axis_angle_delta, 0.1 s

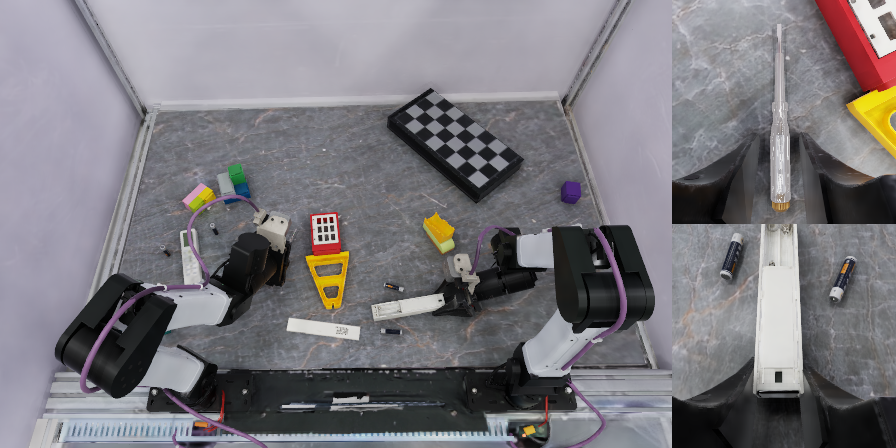R 173 -163 19, -11 91 -40, 99 11 -1, 29. L 282 169 19, 75 -28 -59, -36 -93 -1, 29. Camera -164 13 955, 49 3 -87, 0 -100 -3

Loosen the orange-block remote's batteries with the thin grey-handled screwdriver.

right position: 0.4 -0.2 -0.3; rotation: -0.95 -0.31 0.01 1.7; gripper: 1.0
left position: -0.4 -0.1 1.1; rotation: 0.23 -0.02 -0.97 3.4; gripper: 3.0
